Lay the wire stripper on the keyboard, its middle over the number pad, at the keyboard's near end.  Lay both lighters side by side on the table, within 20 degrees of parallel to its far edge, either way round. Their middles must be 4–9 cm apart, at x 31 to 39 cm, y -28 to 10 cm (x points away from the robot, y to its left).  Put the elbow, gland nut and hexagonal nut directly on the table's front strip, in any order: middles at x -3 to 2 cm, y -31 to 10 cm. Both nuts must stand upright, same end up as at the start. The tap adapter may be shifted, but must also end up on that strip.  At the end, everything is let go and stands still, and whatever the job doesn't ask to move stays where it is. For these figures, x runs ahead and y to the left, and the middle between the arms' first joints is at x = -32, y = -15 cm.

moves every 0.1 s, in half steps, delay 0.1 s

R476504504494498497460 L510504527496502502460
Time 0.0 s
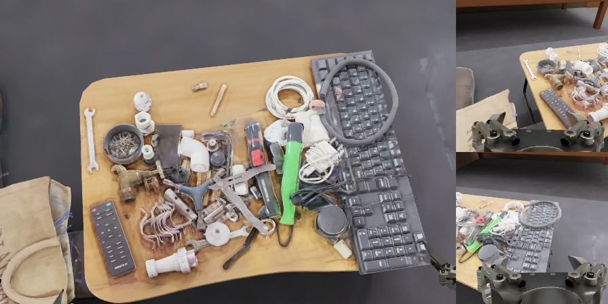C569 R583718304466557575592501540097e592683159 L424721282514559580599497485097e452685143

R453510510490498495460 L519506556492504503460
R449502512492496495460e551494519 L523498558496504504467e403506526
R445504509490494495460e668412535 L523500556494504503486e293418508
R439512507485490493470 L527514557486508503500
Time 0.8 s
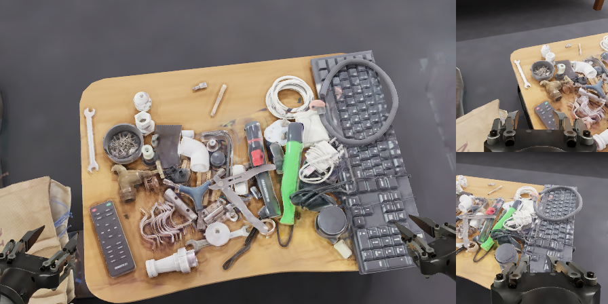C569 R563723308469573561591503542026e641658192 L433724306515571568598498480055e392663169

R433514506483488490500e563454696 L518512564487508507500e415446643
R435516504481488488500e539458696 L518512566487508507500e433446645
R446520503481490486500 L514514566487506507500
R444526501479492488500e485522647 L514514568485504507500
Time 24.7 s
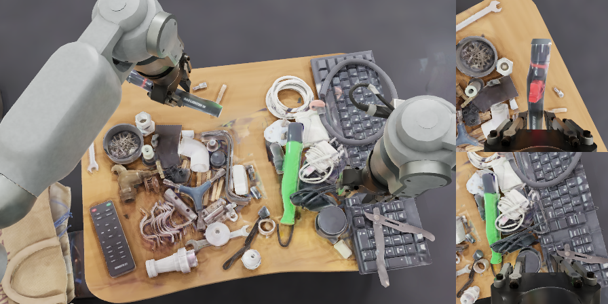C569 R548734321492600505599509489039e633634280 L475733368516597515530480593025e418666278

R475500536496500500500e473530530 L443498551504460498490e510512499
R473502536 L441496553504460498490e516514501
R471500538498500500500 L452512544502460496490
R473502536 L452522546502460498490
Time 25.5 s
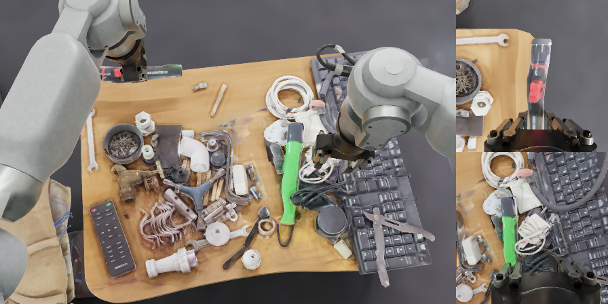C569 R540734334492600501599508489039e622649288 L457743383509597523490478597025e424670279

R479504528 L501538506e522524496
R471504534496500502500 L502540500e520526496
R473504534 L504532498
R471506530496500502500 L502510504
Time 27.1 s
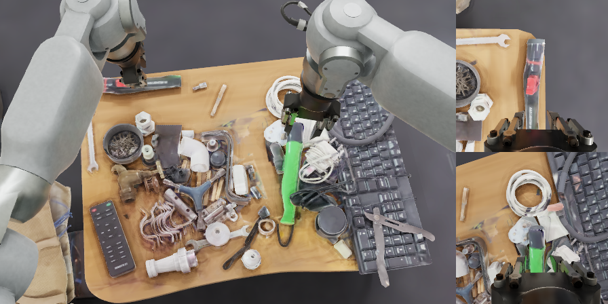C569 R529736350493600496599507487039e605658297 L457742384509597523490478597036e425671280

R498502504 L498484500
R496502504 L496486500
R496502502 L498486500
R496500502 L498486502
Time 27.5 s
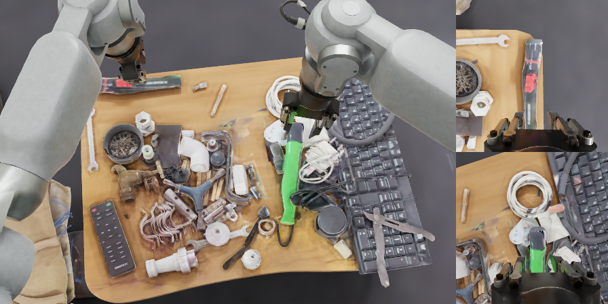C569 R528736350493600496599507487039e605658298 L457739384509597523490478597036e425670280

R498500504 L498486502
R496502504 L496488500
R498502502 L496494500
L496496500
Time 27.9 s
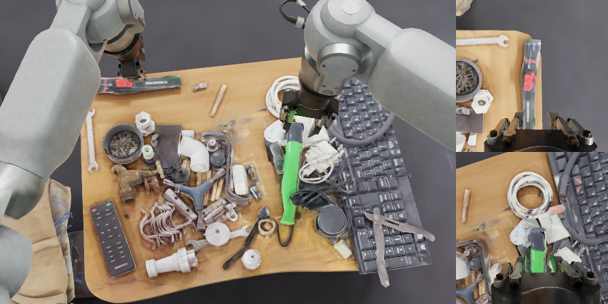C569 R528736350493600496599507487039e604658298 L457738384509597523490478597036e424669280

L498498500
hold
L497498484497512506510
L497498468495522514510
L499496464494528518507
L503496466492530517500
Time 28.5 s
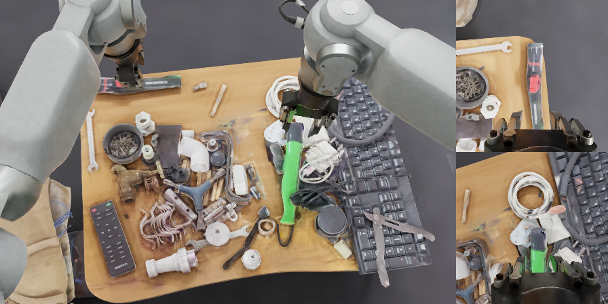C569 R528737351493600496599507487039e604658298 L457737379505598519504481598045e422668280

L499496466492530519500
L499498466494530520500e484474505
L501498464494530518500e482472504
L497496466492530519500
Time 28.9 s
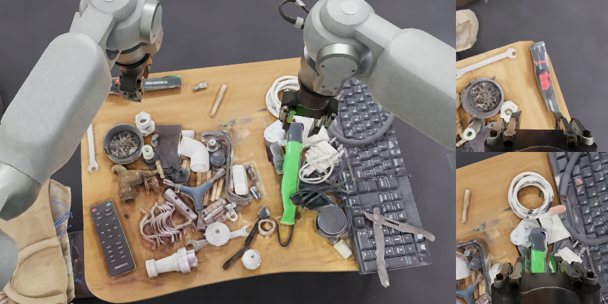C569 R528737351493600496599507487039e604658298 L457737372495599514527488596045e420665280

L499498466492528517500
L502498474495524516500
L500500478495518512500e489470507
L498498482497512508500
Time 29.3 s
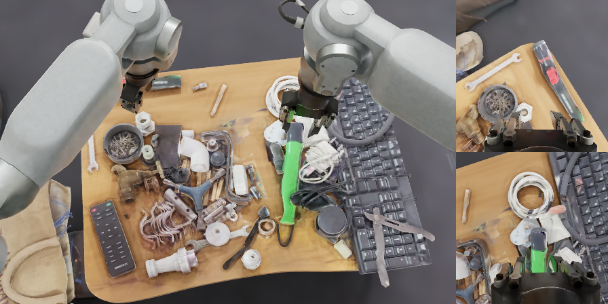C569 R528737351493600496599507487039e604658298 L458737366487599511543496590045e419661281

L495498486499508506500
L499500486498508504500
L499500488498506504500
L497500488500506504500
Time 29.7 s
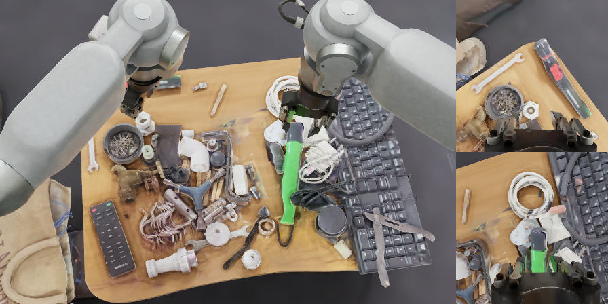C569 R528737351493600496599507487039e604658298 L457736363484598510548498588045e417658281

L497500486500506504500e490480501
L499500490e494482503
hold
hold
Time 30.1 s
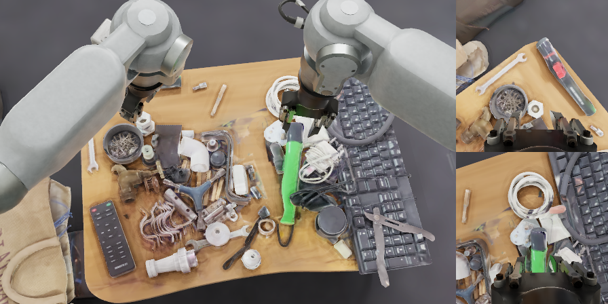C569 R528737351493600496599507487039e604658298 L457736361483598511550499586045e416656281

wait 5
R500522504 L500518502500496500500
R499544508504500500500 L502536502500494500500
R502554500 L502546498
R502548496e498496502 L502544496
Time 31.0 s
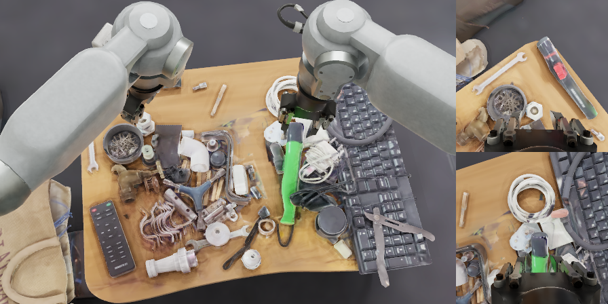C569 R528743352493600498599507488039e604659298 L457741362483598511548499588045e416658281

R500534498e497486508 L500532498
R506526499 L500524498
R502514498498500498460 L500512500498500500460
R502504500498500500460 L500506498498500500460
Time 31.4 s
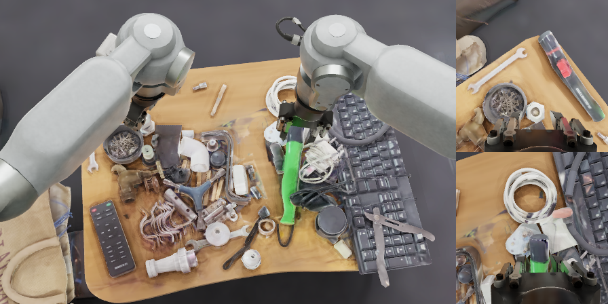C569 R528749352493600498599507488030e603659298 L457746362483598510548499588035e417660281

R500500498500500500470 L502502498500500500466
R500498498500500500470e504482504 L502502498500500500473
R500498500500500500470e503480506 L502502498500500500473e502490504
R504498500 L500502498498500500473e502490504
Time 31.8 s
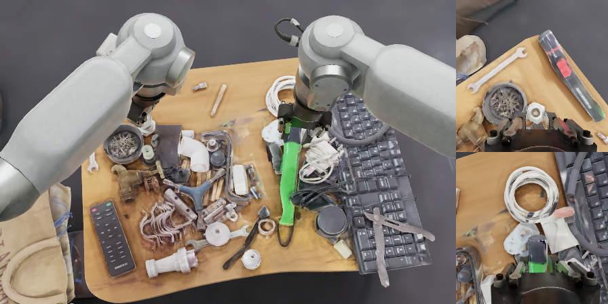C569 R528748351493600498599507489030e603658298 L457746362483598510547499588028e418659281

R500486502500506500490 L500492502
R497472506500510500490 L499482506
R493464515500520502490 L503462508
R490462523502530502490 L503448508
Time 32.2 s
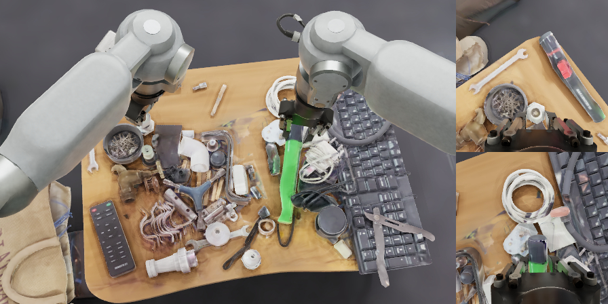C569 R528745352493600498598507480030e603656299 L456743362482598509547500588028e417657282

R492444525502520500490 L505436507
R488422521500506500490 L502430502
R483446515 L502454502
R484480505 L500484502
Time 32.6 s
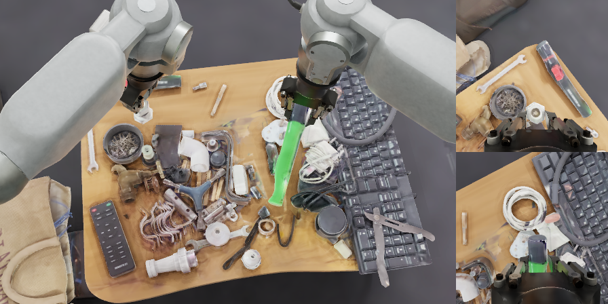C569 R527733357493600499595506471030e602657299 L457731363483598510548499588028e416653283

R494500497
hold
R496498500
R496498500
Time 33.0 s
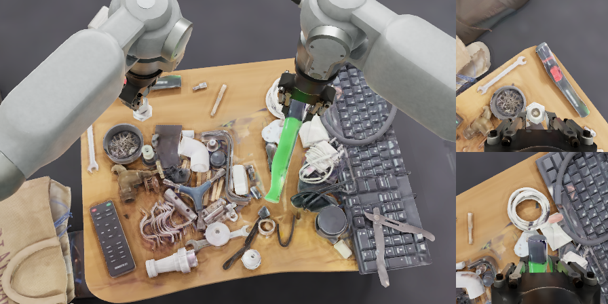C569 R527734356493600498595506471030e601657300 L457731363483598509548500588028e416651283

hold
hold
hold
hold
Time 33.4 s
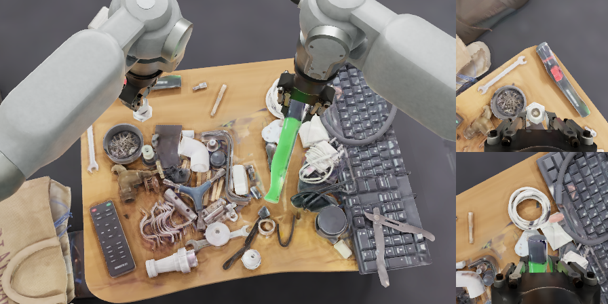C569 R527733356493600499595507471030e600657300 L457731363483598509548500588028e414651282

R473500510502510502490 L500494472502506500490
R448500518504520504490 L499490442502512500490
R440498519507524507490 L503490426500524500490
R448498520507528507490 L509490426500530500490
R465500511504520504490 L507494444500524500490
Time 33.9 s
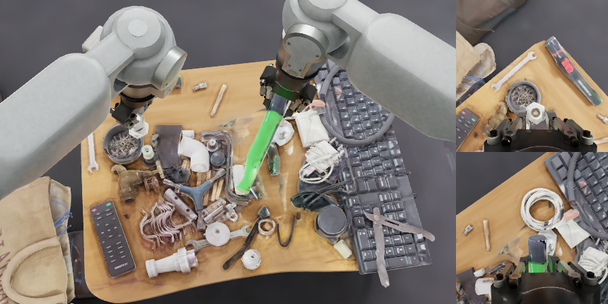C569 R517733360489599504589512455030e596658301 L456729350484598512558499581028e406650276

R463500511503520506490e478528498 L505498442500526500490
R458500516505528507490e476534496 L504500432500530500490
R461502509503522506490 L503500442500524500490e466484473
R459498510505522507490 L507500442500524500490e470480473
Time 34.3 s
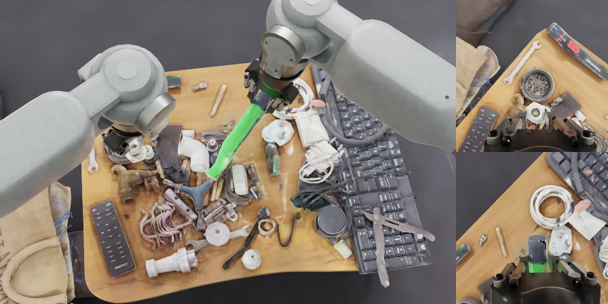C569 R509733363486599509580517442030e592662301 L457729338487598515571499570028e398648269

R459500514507528507490 L504498436500528502490
R463500509505520507490 L501500444498524502490
R461500509503520506490e472524498 L505500444500524500490
R458500516505528507490e466528497 L502500434500528500490
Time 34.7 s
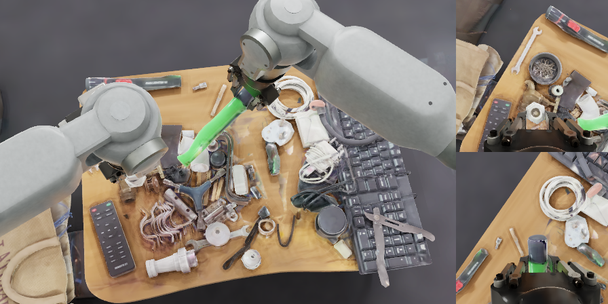C569 R503733366485597516568523430030e587665302 L457728328489598517582500557028e392646263

R459500508503522506490 L501502440500524500490
R459498508503520506490 L505502442500524500490
R458500516505526507490 L504502434500528500490e471476461
R463502511505520507490 L503502442498524500490e477474468
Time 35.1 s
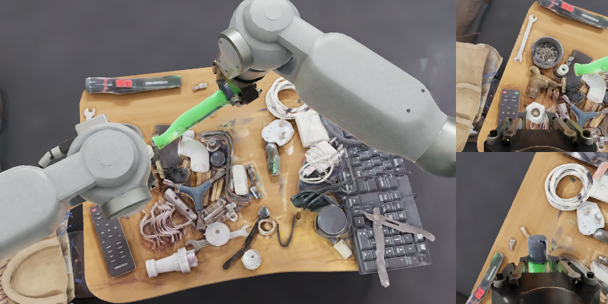C569 R494732369484596523553528420030e581668302 L457729315492598519591500541028e386644255

R463502509503522506490 L501498444500524500490
R459500514505528507490 L502500436500528500490
R461500511506520505490 L501502442498524500490
R461504509504520504490 L503502440498524500490
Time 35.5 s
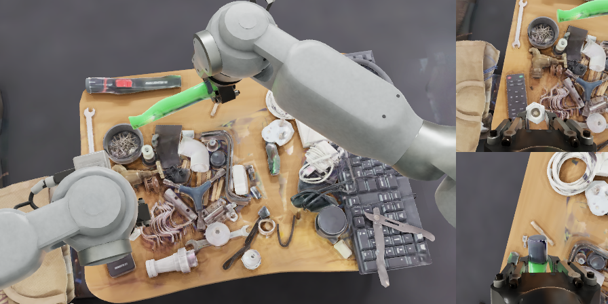C569 R487732371484594529538533414030e575670302 L457729304495598519597500525028e381641247

R459506514505528507490 L502502434500528500490
R463506509503522506490 L503504440500522500490
R463516507503522506490 L503520444500520500490
R465526515507530507490 L503536442500522500490e487494465
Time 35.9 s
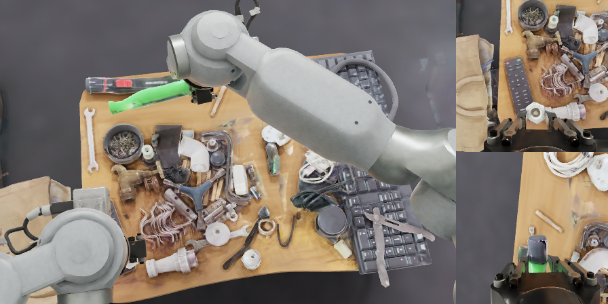C569 R480733375486592535520538410030e567674300 L457730293498598522600500509028e378640239

R470526503504520504490 L502530450496516500490e492492477
R467540489497512508490 L501536470498506500490
R479546508501514506490 L499550486
R488562497498510504490 L500558482
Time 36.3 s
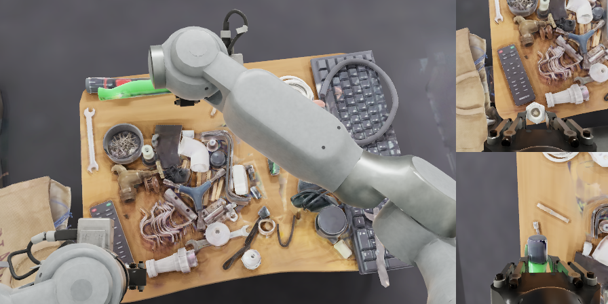C569 R475741376488591540508541409030e558682294 L457738286500598521600499503028e377640236

R492554495 L499548494
R500534500 L500534500
R502528496 L498526498
R500514498 L500514500
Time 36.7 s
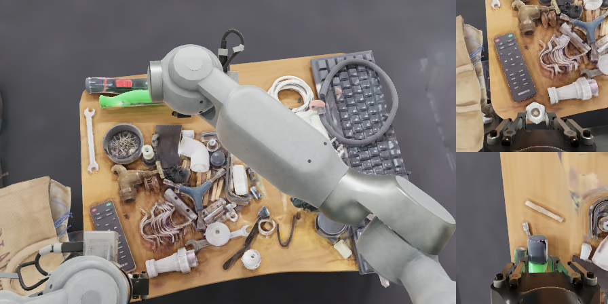C569 R474749376487591540506541409030e555687290 L457745285500598521600500503028e377643236

R500506498 L500508500
R500502498500500500514 L502502500500500500517
R500502498500500500511 L500502500500500500517
R500502498500500500509 L500500500498502500514
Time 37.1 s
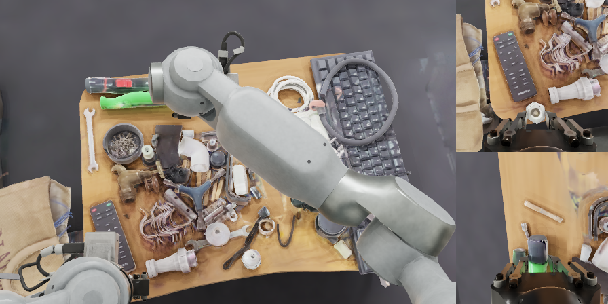C569 R474749376487591540506541409038e555687290 L457746285500598521600500503039e377643237

R500502498 L500500500498502500505
R500484500 L500482502
R500466500 L500464502
R502438504 L502440502
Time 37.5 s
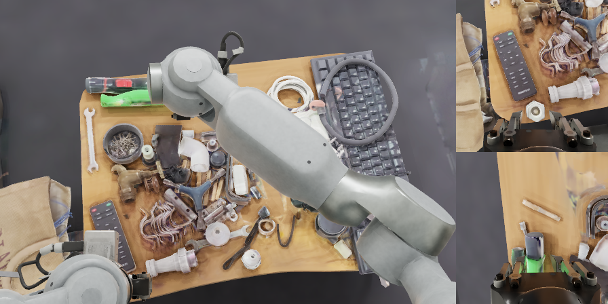C569 R474747375487591539506540408040e555686291 L457743285500598519600500503044e377642236

R505422507 L502424502
R501446506 L502450504
R498478504 L502482502
hold
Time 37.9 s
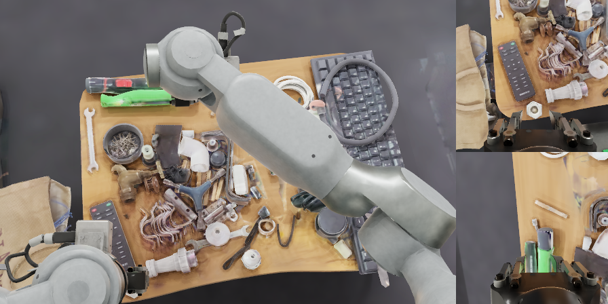C569 R474737376487591540507541409040e555684292 L457733285500598520600499503044e376639235

hold
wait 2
R512514503490500503505
R522530506482500504505
R525542512482502504500
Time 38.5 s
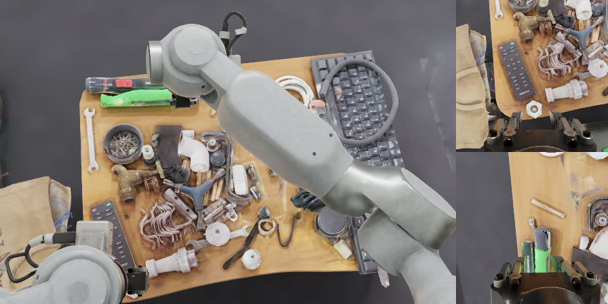C569 R475740375485593533507535406043e555684293 L457733285500598520600499502044e376639235

R519546512486500503500
R507542507492500501500
R503536506
R502526504
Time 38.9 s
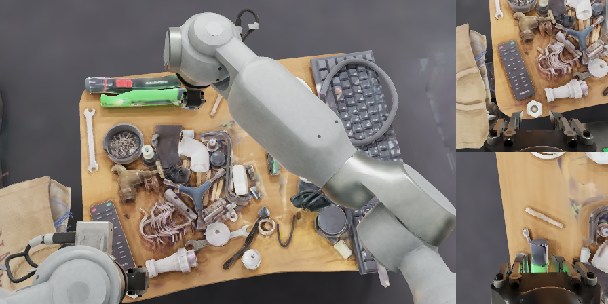C569 R477748377484595527505529404044e554683293 L457733285500598520600499502044e376639235

R502520502
R500510502500500500460
R502502502500500500460
R500498502502500500465
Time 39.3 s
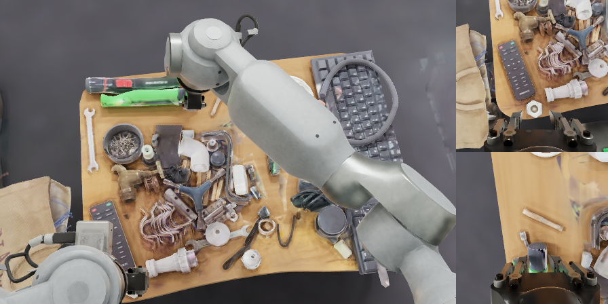C569 R478751377484595527505528404030e554683293 L457733285500598520600499502044e376639235

R500498502502500500470
R502498502500500500470e509490509
R504500504500500500470e511488511
R510490503
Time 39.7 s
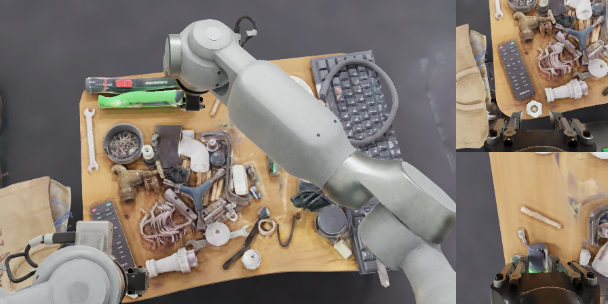C569 R477751377484595528506529404030e555682294 L457733285500598520600499502044e376639235

R507486493
R507490487
R512498483
R509510485
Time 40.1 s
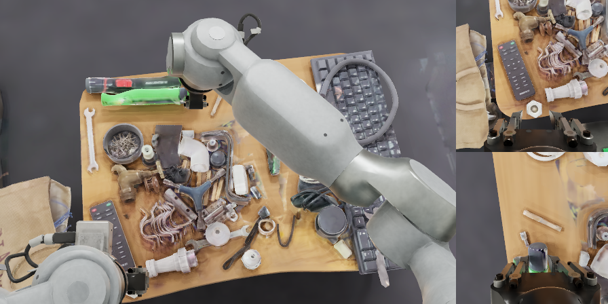C569 R479749375484595528505529404030e558683294 L457733285500598520600499502044e376639235

R503514490
R501510494
R498504496
R498500498500500500514
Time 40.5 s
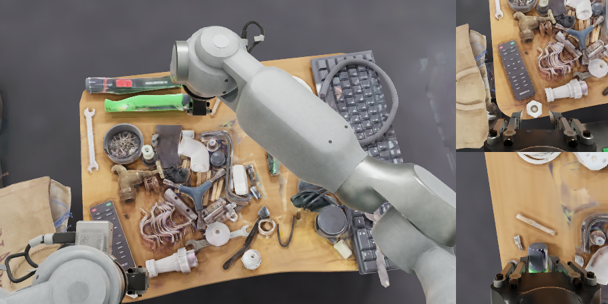C569 R480751374484595528505529404030e560684293 L457733285500598520600499502044e376639235

R498500500500500500514e509488509
R498500498500500500513e509488509
R502498500500500500505
R500482496
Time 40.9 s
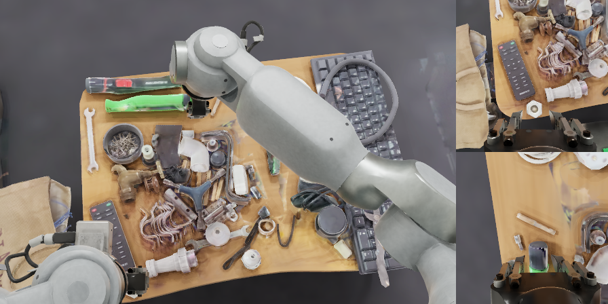C569 R480751374484595528505529404043e561682294 L457733285500598520600499502044e376639235

R499464492
R499436492
R499420490
R500446496
